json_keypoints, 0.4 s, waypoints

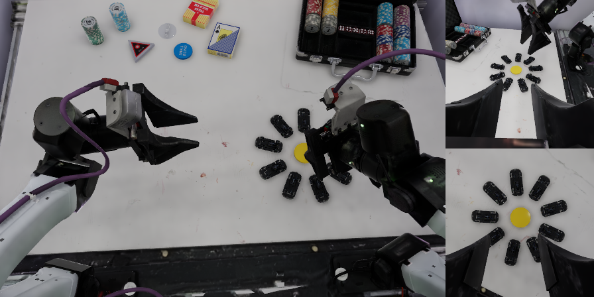R 238 -187 135, 67 33 -66, 44 -90 0, 70. L 242 67 236, 7 -100 4, -100 -7 1, 39. Camera -24 28 803, 37 -2 -93, -7 -100 0
{"right": {"points": [157.4, -227.0, 213.8, 218.3, -146.9, 134.6, 258.0, -227.2, 134.5]}, "left": {"points": [232.6, 187.0, 230.9, 212.3, 65.3, 236.5, 270.8, 69.6, 235.8]}}

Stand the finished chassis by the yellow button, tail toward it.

{"done": true}
